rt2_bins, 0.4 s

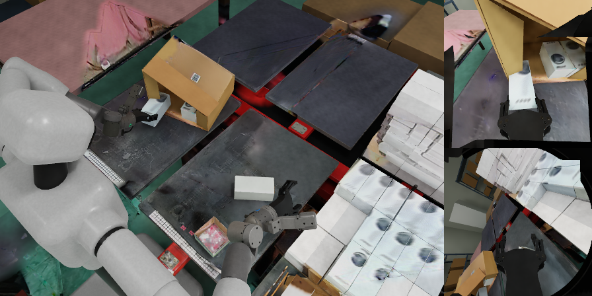R 486 -395 207, 92 -7 -38, -34 -60 -73, 72. L 474 309 56, 76 22 -61, 29 -96 1, 60. Camera -46 -560 1176, 43 38 -82, 67 -75 0

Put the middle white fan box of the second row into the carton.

0 128 128 128 128 128 128 0 128 128 128 128 127 129 0
